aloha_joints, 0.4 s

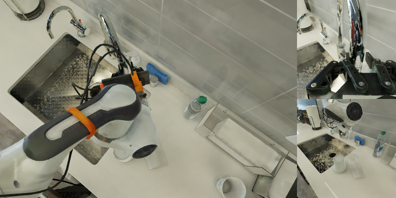R joints -7 12 -8 -116 85 125 61, 692 -11 244, 61 67 -42, 74 -67 0, 42. Camera 476 -257 940, 22 15 -96, 56 -83 0
[-0.130, 0.208, -0.137, -2.023, 1.492, 2.183, 1.072, 0.48]

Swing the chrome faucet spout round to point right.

[-0.146, 0.317, -0.148, -1.878, 1.459, 2.127, 1.104, 0.48]
